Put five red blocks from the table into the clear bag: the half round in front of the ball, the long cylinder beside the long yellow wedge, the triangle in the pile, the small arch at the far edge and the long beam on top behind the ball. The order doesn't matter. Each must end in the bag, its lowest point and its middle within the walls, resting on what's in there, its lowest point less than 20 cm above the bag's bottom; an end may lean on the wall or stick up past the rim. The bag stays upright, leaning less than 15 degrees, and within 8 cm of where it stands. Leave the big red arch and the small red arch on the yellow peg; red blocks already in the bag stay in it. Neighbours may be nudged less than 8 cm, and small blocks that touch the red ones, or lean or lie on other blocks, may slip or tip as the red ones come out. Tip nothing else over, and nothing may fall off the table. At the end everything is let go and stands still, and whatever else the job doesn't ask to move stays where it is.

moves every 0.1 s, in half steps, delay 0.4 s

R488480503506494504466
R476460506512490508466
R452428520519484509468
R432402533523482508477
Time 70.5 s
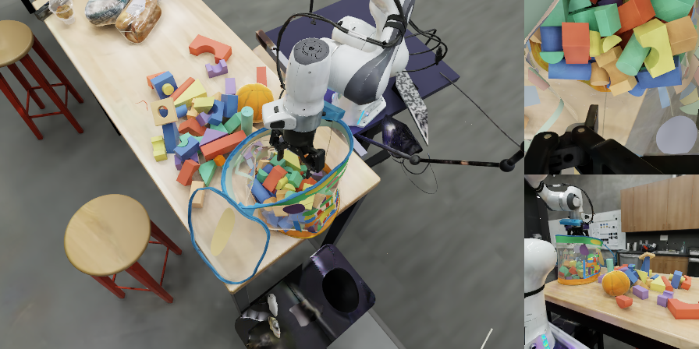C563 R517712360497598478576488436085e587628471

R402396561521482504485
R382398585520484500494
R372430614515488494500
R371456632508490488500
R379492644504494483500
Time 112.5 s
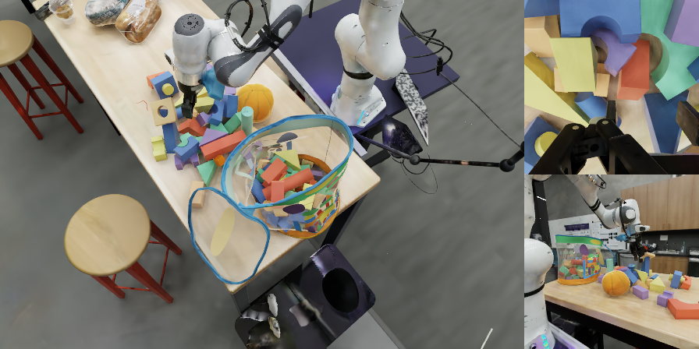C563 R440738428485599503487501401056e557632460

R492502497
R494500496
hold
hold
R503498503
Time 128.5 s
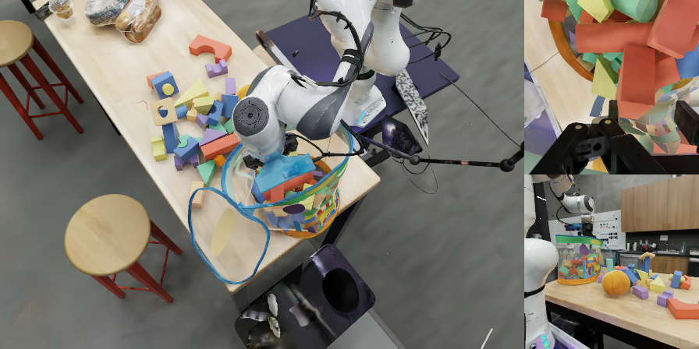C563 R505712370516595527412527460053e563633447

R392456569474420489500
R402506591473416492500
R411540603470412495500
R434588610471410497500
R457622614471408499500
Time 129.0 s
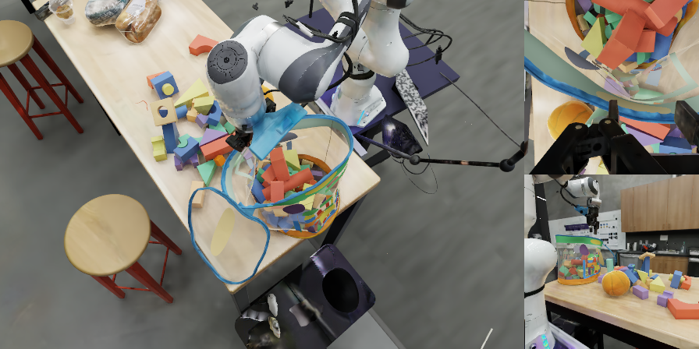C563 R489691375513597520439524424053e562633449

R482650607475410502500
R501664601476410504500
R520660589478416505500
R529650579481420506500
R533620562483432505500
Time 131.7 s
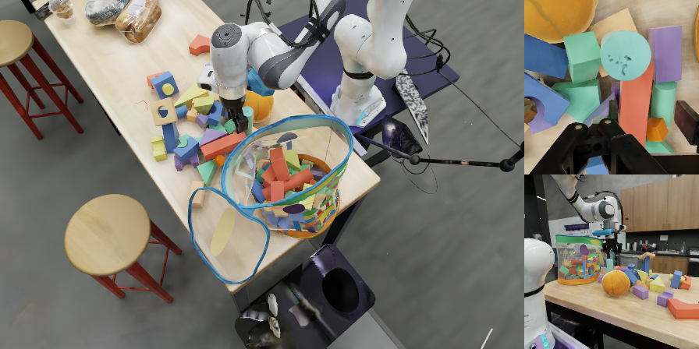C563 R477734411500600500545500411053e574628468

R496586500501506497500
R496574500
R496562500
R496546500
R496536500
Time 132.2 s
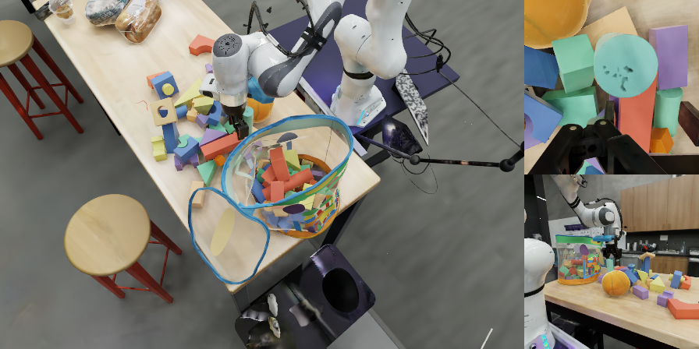C563 R477744410501600499543498410059e571629466

R497526499502502499460
R497518499502500499460
R497512499502500499460
R497510499500500500460
R497500497500500500462
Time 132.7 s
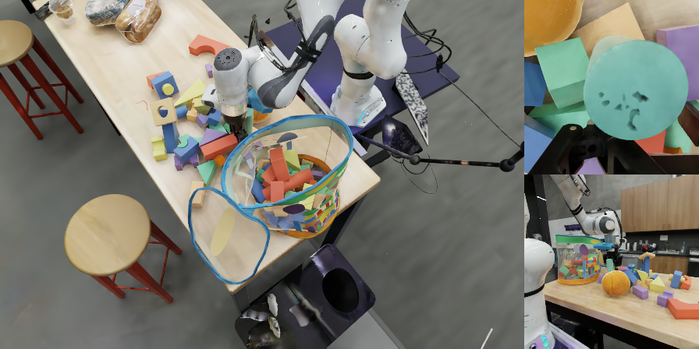C563 R477753410502600499542499409056e567629463

R498494494500500500467
R498480490500500500469
R500468485500500500469
R503444477502500499469
R510426472
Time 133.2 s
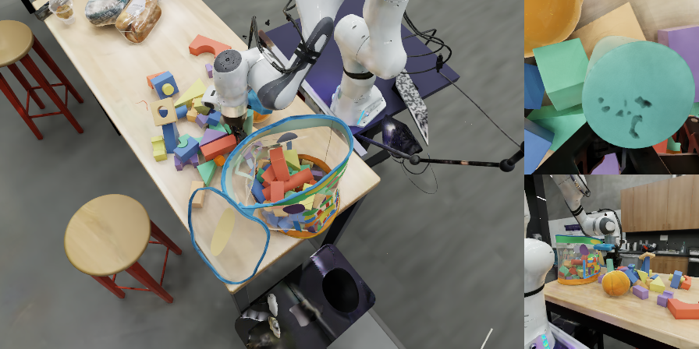C563 R477753410502600499542499409032e567629462

R519404468
R525388468
R525394472504504498490
R523406477504506498490
R519438488506506498490
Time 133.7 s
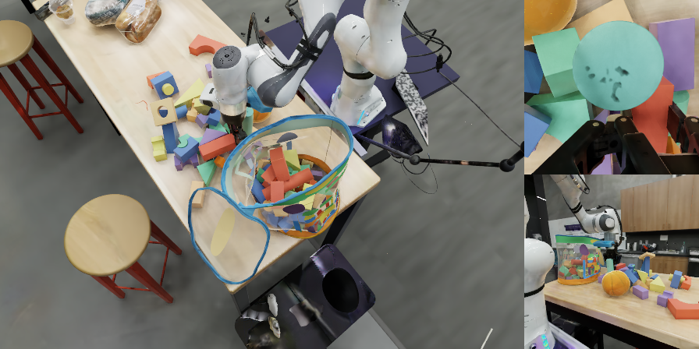C563 R476746407501600498544498410032e569629464

R514466496506506498490
R509484501506506498490
R507492501506506498490
R508492503507506497490
R507492501507506497490
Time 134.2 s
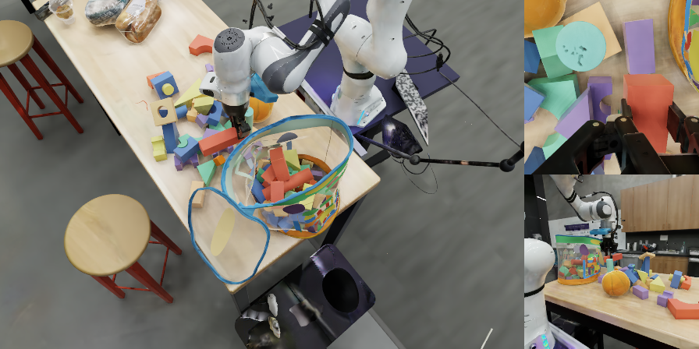C563 R479731402501600497544497410032e574628467

R504492500506504500490
R500494500
R499498503
R497500503
hold
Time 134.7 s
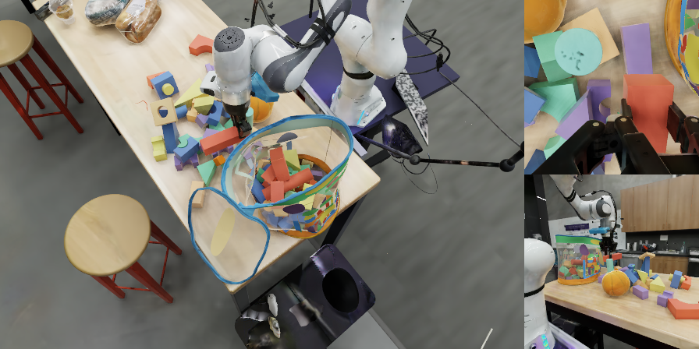C563 R480730402502600498542497409032e575628467

hold
hold
hold
hold
R493482499496498495490
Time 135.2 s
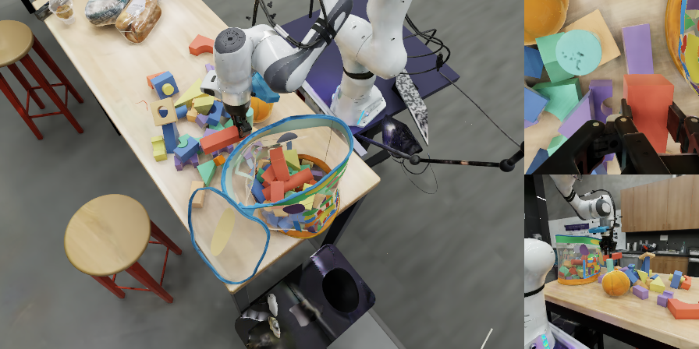C563 R480730403501600500542499409032e575628467

R484462498492498490490
R483422490490494487490
R483390481489490483490
R493362468493484483490
R501348456497480484490
R516348441502476484490
R527352426506474484490
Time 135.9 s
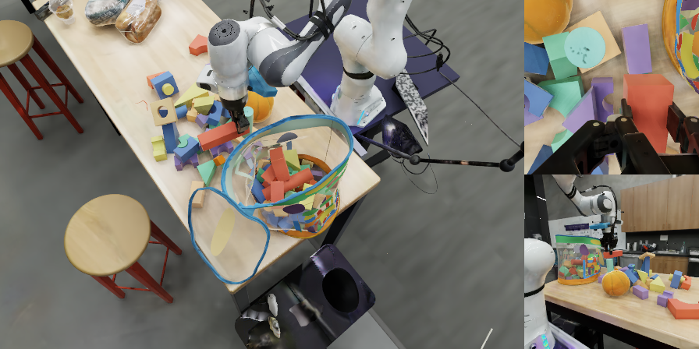C563 R479721403505600499542497409031e574628467

R545372412508470484490
R555392403512468482490
R569428397514466481490
R581456392515464479490
R590492395515462479490
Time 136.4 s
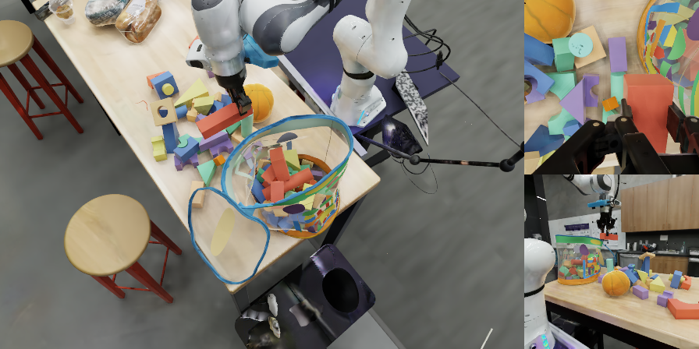C563 R485691395513599504551497414031e572629463

R599518400514460477490
R601548421511458476490
R601568440507454475490
R592592472502450473490
R589610500495446472490
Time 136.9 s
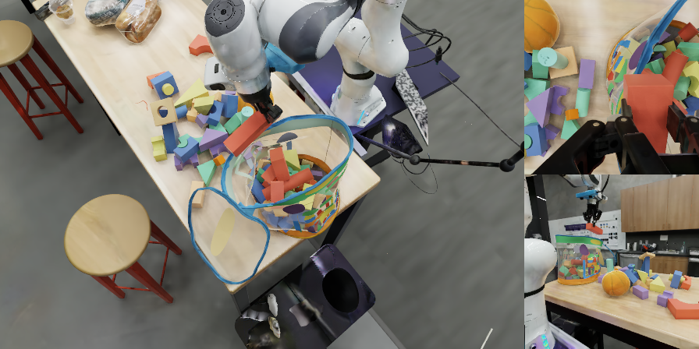C563 R503682378521596520568500427031e566631453

R575624518487444473490
R567634524477442477490
R550632520470446485490
R537628515465452489490
R525608503467462499490
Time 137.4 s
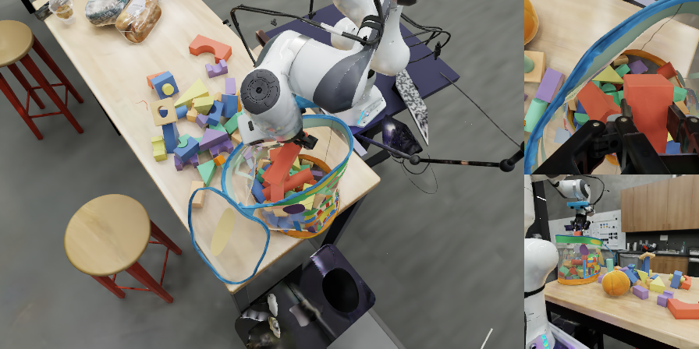C563 R520698372527590534587493450031e566632448

R517590493471472503490
R515564489479482507490
R512548488488488507490
R508530494492490506525
R503520497492492506525
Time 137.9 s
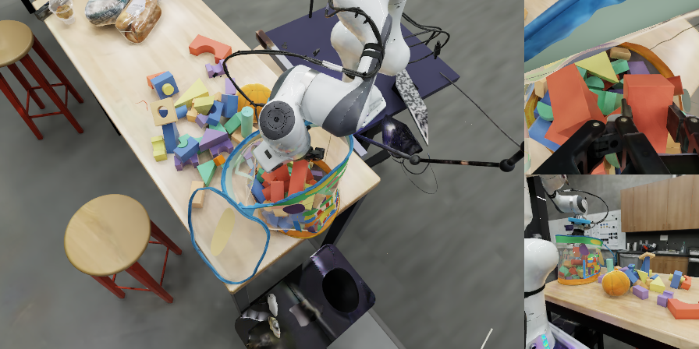C563 R524719373523592530596484475031e570631452

R499514498493494503525
R500510500493496503518
R500508500493496503510
R500508500493496503500
R500508500493496503500
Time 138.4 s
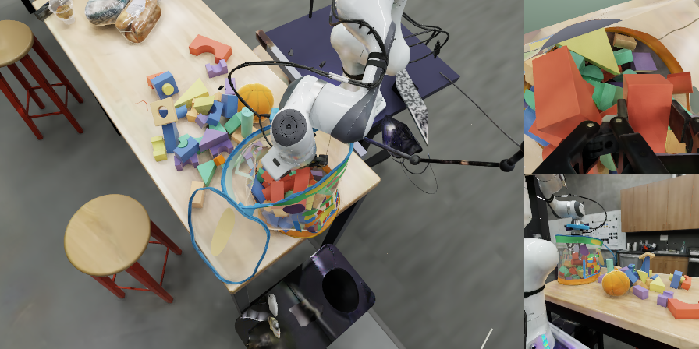C563 R526726372519594528597486480046e571630453

R501506502494496500500
R502504504
hold
hold
hold
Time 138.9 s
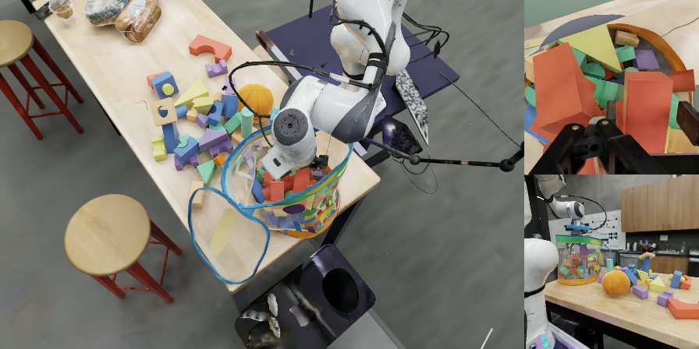C563 R526727371518595527597487481056e572630453

hold
hold
hold
R499480503492500497500
R497460508485498495500
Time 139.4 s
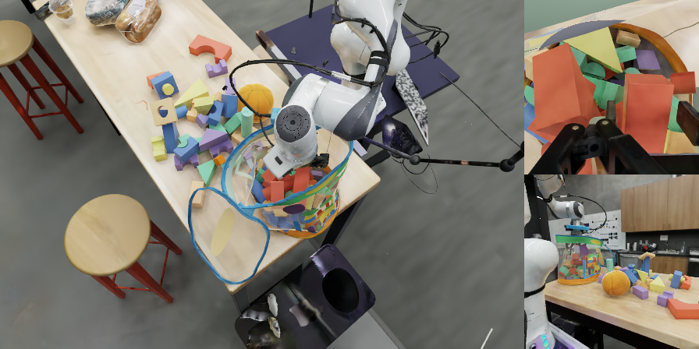C563 R526727372517595526598487483056e573630455

R494422507481496497500
R492392506480496500500
R492356497486498502529
R492332490491502504529
R491328480494504507526
R488334477497506508518
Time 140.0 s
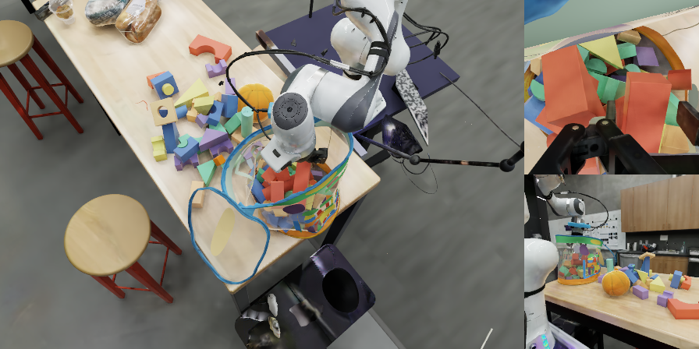C563 R524720372516597518598486486056e575629459

R489366479501508508510
R489394479506510508500
R491438484509508505500
R493470488510508502500
R494490490511506500500
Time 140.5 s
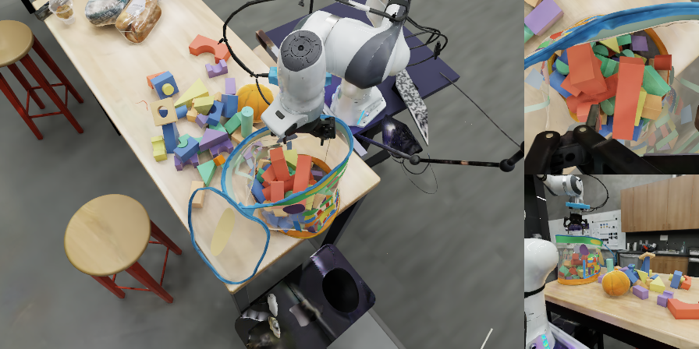C563 R522692370511599510599490488084e579628464

R492498492511506500500
R495498493509506501500
R496496495509506501500
R498496494507504501500
R498496496
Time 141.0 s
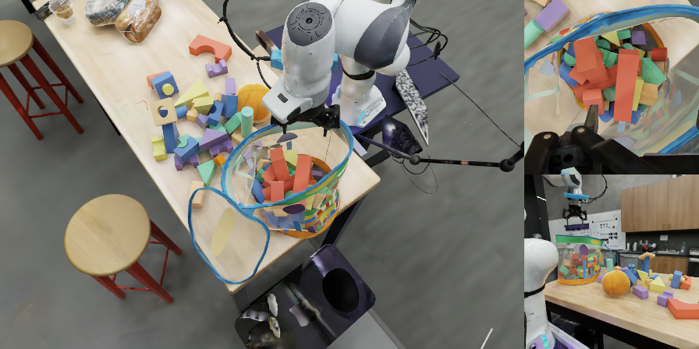C563 R522682369509599509599492487085e578628463

R499496498
hold
hold
hold
hold
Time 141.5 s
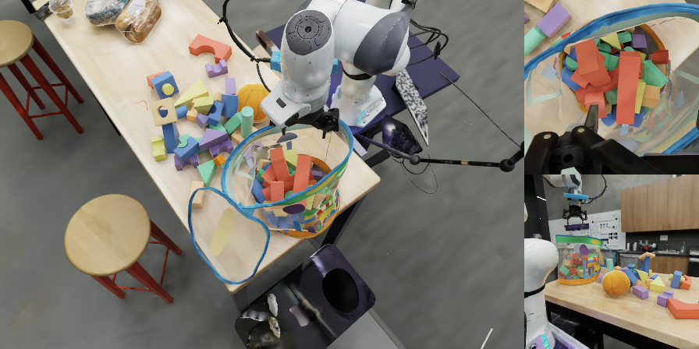C563 R521682368509599513599493484085e576629460

hold
hold
hold
hold
hold
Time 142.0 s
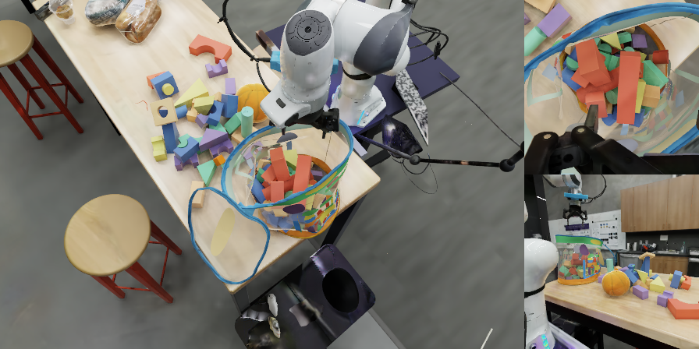C563 R521682368509599513598493484085e576629460

hold
hold
hold
hold
hold
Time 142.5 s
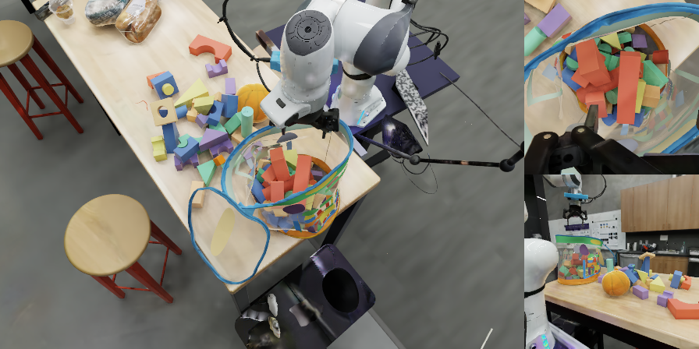C563 R521682368509599513598493484085e576629460

hold
hold
hold
hold
hold
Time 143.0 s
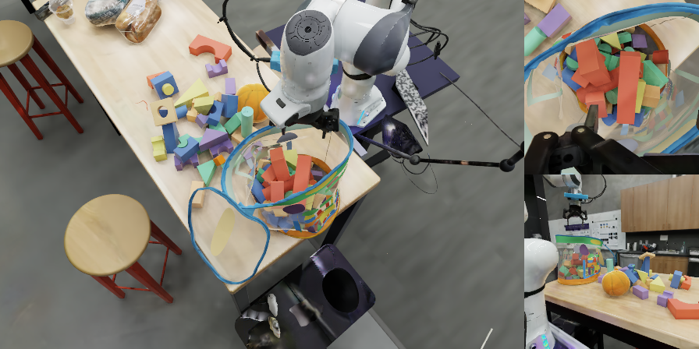C563 R521682368509599513598493484085e576629460

done
